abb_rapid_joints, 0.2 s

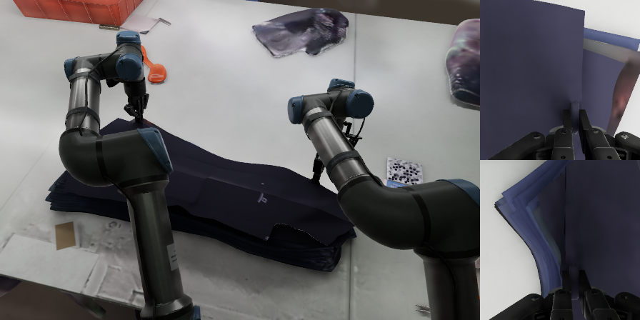R joints -67 -142 -49 -114 107 120, 624 -91 100, -61 5 -79, -77 20 61, 10. L joints -63 -149 -34 -99 98 -58, 754 586 94, -23 2 -97, 97 -10 -23, 10. Camera -47 4 1007, 60 14 -79, 23 -97 0
T_ROB_R: MoveAbsJ [-66.7,-141.6,-48.6,-114.5,107.1,120.0], vmax, fine, tool0;
T_ROB_R: g_MoveTo 9.6;
T_ROB_L: MoveAbsJ [-62.6,-148.6,-34.1,-98.8,97.8,-58.2], vmax, fine, tool0;
T_ROB_L: g_MoveTo 9.5;

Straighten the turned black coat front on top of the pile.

T_ROB_R: MoveAbsJ [-66.8,-141.7,-48.6,-114.3,107.0,119.9], vmax, fine, tool0;
T_ROB_R: g_MoveTo 0.3;
T_ROB_L: MoveAbsJ [-62.7,-148.9,-33.9,-98.6,97.6,-58.4], vmax, fine, tool0;
T_ROB_L: g_MoveTo 0.0;
